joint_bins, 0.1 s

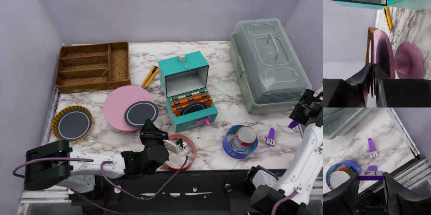R joints -36 57 74 -67 -1 -2, 183 -428 261, 53 -36 -77, -55 -84 1, 38. L joints -79 75 26 25 -62 57, 216 82 155, 95 -23 -19, -23 -15 -96, 3. Camera -156 38 956, 48 0 -88, -1 -100 -1

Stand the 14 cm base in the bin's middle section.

128 128 128 128 128 128 0 128 128 128 128 128 128 0
